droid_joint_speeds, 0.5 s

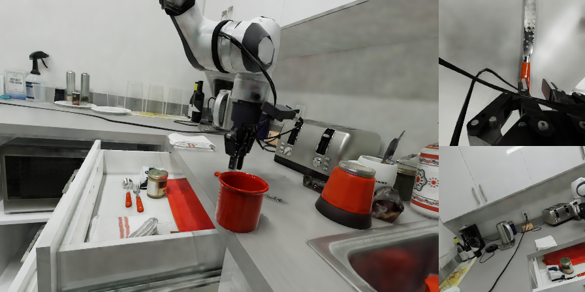R joints -41 41 24 -83 -18 119 -89, 656 -273 51, -2 1 -100, -97 23 3, 28. Camera 128 -400 222, 92 31 -23, 35 -92 16

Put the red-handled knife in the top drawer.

[0.01, 0.04, -0.03, -0.02, 0.00, 0.08, 0.00, 0.68]
